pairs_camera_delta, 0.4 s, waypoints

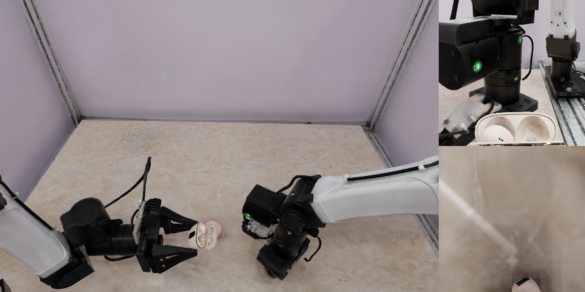R 136 275 651, -4 73 68, 70 -47 54, 47. L -54 177 538, 100 -3 -2, 0 65 -76, 53. Camera 657, 0 -75 -66

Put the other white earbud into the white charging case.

R: position x=-5 y=+1 z=+9 rotation rx=+0.7 ry=-0.5 rz=+1.3 grip=+1 | L: position x=+0 y=+0 z=+0 rotation rx=+0.1 ry=+0.0 rz=+0.0 grip=-11
